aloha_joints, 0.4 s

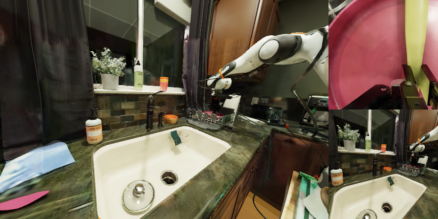R joints -17 32 -10 -87 7 114 -10, 609 -286 103, -9 6 -99, 34 94 2, 13. Camera 118 598 305, 81 -54 -21, -54 -84 6
[-0.302, 0.557, -0.180, -1.524, 0.122, 1.988, -0.176, 0.15]

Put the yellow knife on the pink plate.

[-0.305, 0.557, -0.177, -1.524, 0.122, 1.988, -0.176, 0.41]
